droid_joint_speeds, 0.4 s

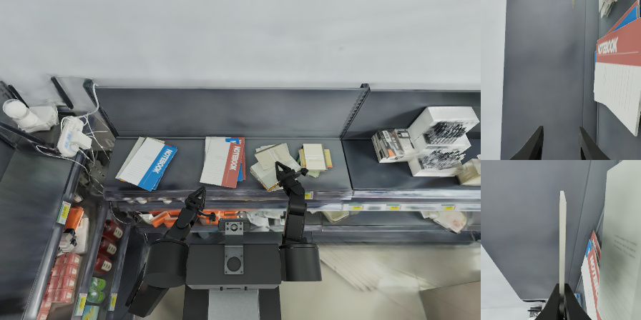R joints -8 5 -10 -115 -92 -36 33, 477 -199 116, 91 42 -6, -6 -2 -100, 3. L joints -13 -22 -14 136 -70 -25 -3, 337 130 133, 91 -42 1, 1 0 -100, 29. Camera -149 4 1238, 50 -3 -87, -1 -100 3

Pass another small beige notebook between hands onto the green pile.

[-0.19, 0.10, -0.40, 0.24, 0.13, -0.10, -0.08, 1.00, 0.00, -0.01, -0.01, 0.01, 0.00, 0.00, -0.01, 0.70]
